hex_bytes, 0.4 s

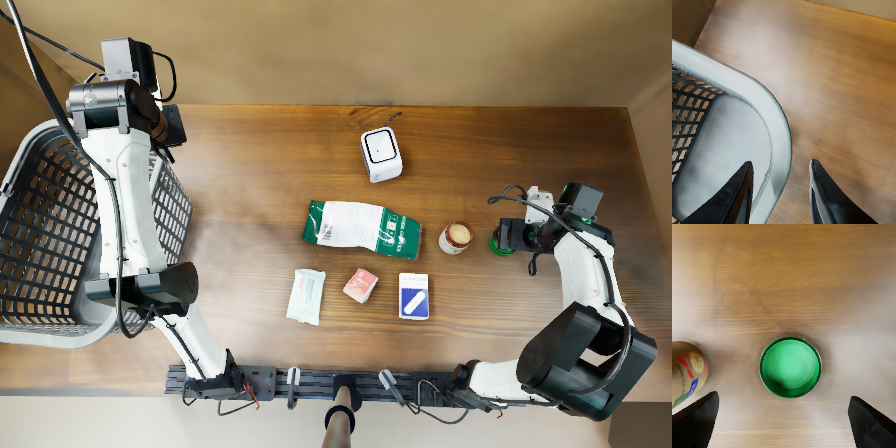R 408 802 266, 3 94 33, 100 0 -9, 89. L -349 587 397, -33 86 39, 92 21 33, 34. Camera 898, -1 94 35, 100 1 0

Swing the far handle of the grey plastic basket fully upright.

8008008008008008001F679F7E58247FA7FA807AB5
